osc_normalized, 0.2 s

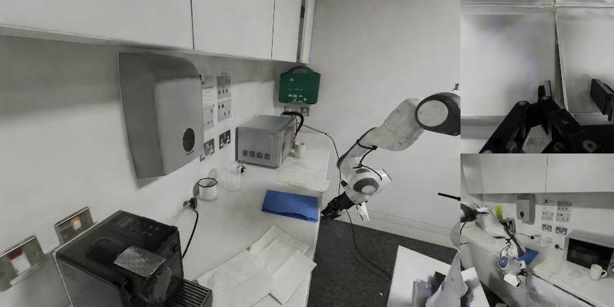R 475 -215 -81, 59 18 -78, -31 95 -1, 48. Camera 223 785 601, 61 -71 -36, -76 -65 -1

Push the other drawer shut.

[-0.003, 0.001, -0.002, 0.000, 0.000, 0.000, -0.11]
